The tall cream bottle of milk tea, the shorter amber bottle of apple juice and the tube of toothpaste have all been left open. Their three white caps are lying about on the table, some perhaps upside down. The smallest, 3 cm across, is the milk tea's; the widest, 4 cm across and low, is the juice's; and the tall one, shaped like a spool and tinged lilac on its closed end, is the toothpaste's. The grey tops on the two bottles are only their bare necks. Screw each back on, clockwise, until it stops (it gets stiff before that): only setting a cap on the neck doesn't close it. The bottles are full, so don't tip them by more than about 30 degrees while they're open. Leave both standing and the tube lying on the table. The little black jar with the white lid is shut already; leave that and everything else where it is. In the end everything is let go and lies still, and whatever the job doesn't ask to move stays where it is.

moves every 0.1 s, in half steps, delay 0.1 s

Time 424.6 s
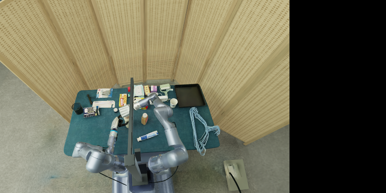C558 R461788386499600501404500473029e531705348 L457810384583529548450500586055e391760310

R498518502
R500516502
R500514502
R500508502
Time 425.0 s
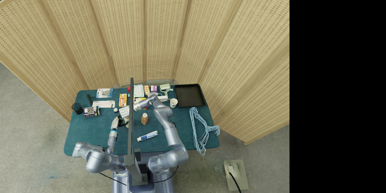C558 R461791386499600501404499473029e531707349 L457810384583529548450500586055e391760310

hold
R500500502502514500500
R500502502502526500500
R500498500498542500500
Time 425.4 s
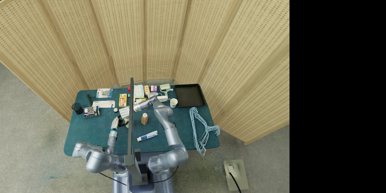C558 R461792386499600502402499478029e532705348 L457810384583529548450500587055e391760310

R500498500498550500500
R502496500498556500500
R502498500496556500500
R502498498494556502500
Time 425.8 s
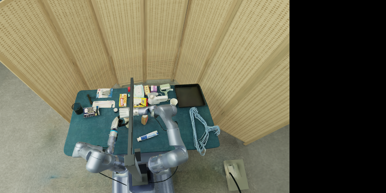C558 R460792386500600504401499516029e533695345 L457810384583529548450500586055e391760310

R502498498494558502500
R502498498496560502500
R502498498500562502500
R502498498502560500500
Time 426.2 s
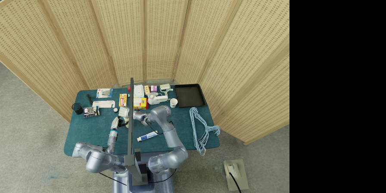C558 R461792386500600501414499552029e520691337 L457810384583529548450500587055e391760310

R500498498502556500500e402496423
R500500500500552500500e414504422
R498500500500552502500
R498500500502552500500
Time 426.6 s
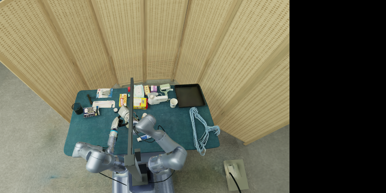C558 R461792385501600502440499580029e501691321 L458810384583529548450500587055e391760310

R498500498500552500500
R498500498500552502500
R498500500500556506500
R498502500500562506500e487552519
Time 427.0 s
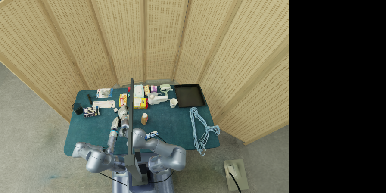C558 R461792385503600502470499596029e490699309 L458810384583529548450500587055e391760310

R498502498500560506500e490568534
R496502498500548506500
R496502498500538504500
R496502498500520504500
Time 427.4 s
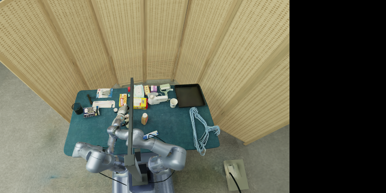C558 R461792386503600501502499600029e488709312 L458810384583529548450500587055e391760310

R496502498500506504500
hold
hold
hold
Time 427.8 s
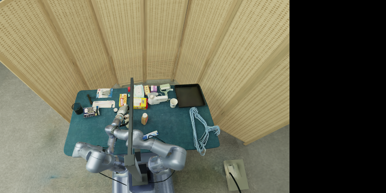C558 R461793386502600501508499600029e488714313 L458810384583529548450500587055e391760310

hold
R498500498500500500531
R498500500500500500531
R498500500500500500516
R500500500500500500505
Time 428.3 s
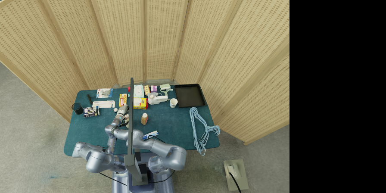C558 R460793386501600501508499600049e488713313 L458810384583529548450500586055e391760310

hold
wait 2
R502500500500488500500
R502500502500474500500
R502496502500456498500
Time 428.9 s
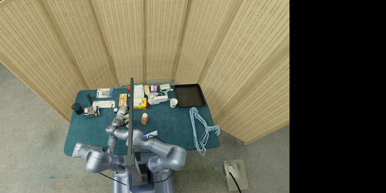C558 R461793385500600501500499600050e488708312 L458810384583529548450500586055e391760310

R502494502500448498500
R508496500498444494500
R508498500500444494500e524450507
R510498501500442494500e540456544
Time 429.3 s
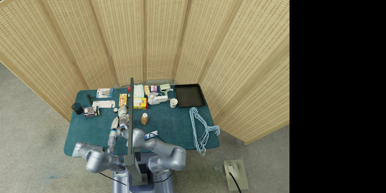C558 R460792386499600502464498593050e493696312 L458810384583529548450500586055e391760310

R508500498500442496500
R508502498500438496500
R504502498498438498500
R502498498498440500500
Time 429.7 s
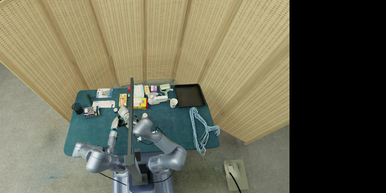C558 R460793386500600501430500571050e506691325 L458810384583529548450500586055e391760310

R502496502500444500500
R502498502500448500500
R504498504500448500500
R504494506500446500500
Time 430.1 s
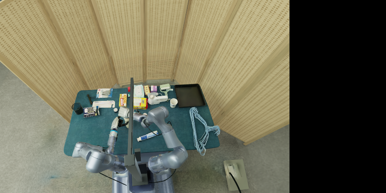C558 R460793385500600499408500538050e527692341 L458810384583529548450500587055e391760310

R498492504502454502500
R505496514504464498500
R511498519506468496500
R511500517508466496500
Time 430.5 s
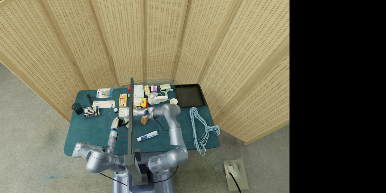C558 R460792385499600497401499514050e541698347 L458810384583529548450500587055e391760310

R506502508508476498473
R502502504504492498473
R500500500500500500487
hold
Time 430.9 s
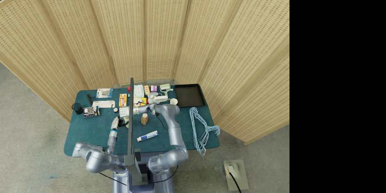C558 R461792386500600500400500505029e540699348 L458810384583529548450500587055e391760310

hold
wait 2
R500502500500512500500
R500502500500526500500
R496498502498534502500
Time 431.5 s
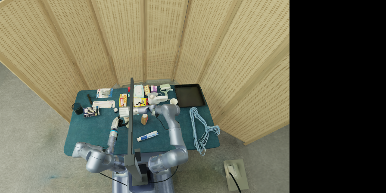C558 R461792387500600503401500512029e540698348 L457810384583529548450500586055e391760310

R500502492494532500500
R499506482490536501500
R501504490494528502500
R500502496498536502500
